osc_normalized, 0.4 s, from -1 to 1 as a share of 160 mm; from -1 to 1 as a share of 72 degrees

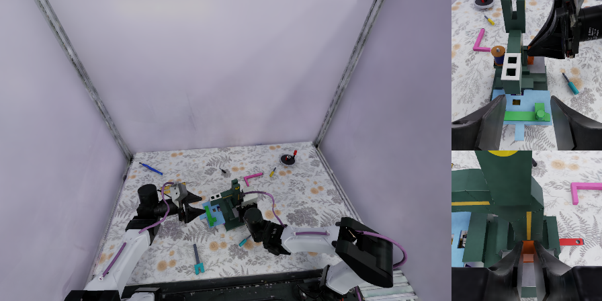R 318 -30 126, 94 24 -24, 25 -97 0, 12. L 283 127 208, 27 -95 -14, -96 -28 0, 50. Camera -95 53 879, 70 -5 -72, -9 -100 -2

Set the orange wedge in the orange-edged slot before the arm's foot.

[-0.003, -0.016, -0.070, -0.017, 0.013, 0.005, 1.00, 0.000, 0.000, 0.000, 0.000, 0.000, 0.000, -0.17]
